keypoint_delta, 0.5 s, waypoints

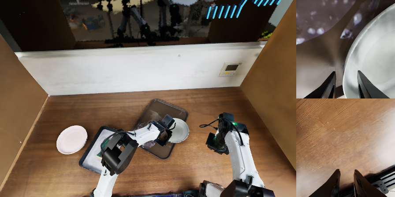R 326 738 284, 5 100 6, 85 -1 -52, 19. L 108 857 391, 31 93 18, 58 -34 74, 29. Camera 889, -1 76 65, 100 1 0

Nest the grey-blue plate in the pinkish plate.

R500500500496500502504500498 L499498500483509479518489522
